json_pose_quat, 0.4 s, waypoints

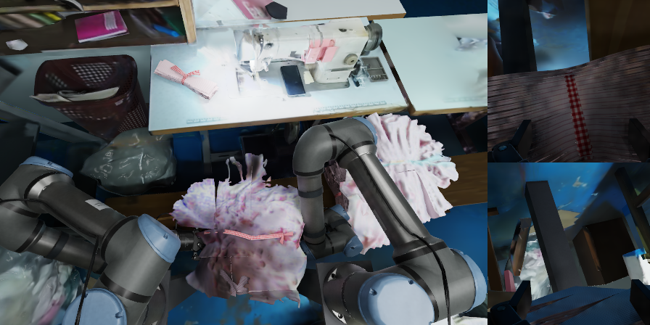R 128 -156 -284, -42 80 -42, -90 -32 30, 88. L 178 87 -209, 1 -90 -44, 98 -6 16, 87. Camera 95 22 792, 38 -4 -92, -4 -100 3
{"right": {"position": [0.128, -0.156, -0.284], "rotation": [0.197, -0.638, 0.549, 0.502], "gripper": 0.088}, "left": {"position": [0.178, 0.087, -0.209], "rotation": [0.408, 0.648, 0.549, -0.334], "gripper": 0.087}}

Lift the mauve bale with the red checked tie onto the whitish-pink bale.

{"right": {"position": [0.128, -0.153, -0.273], "rotation": [0.197, -0.643, 0.545, 0.500]}, "left": {"position": [0.176, 0.091, -0.200], "rotation": [0.410, 0.649, 0.548, -0.332]}}
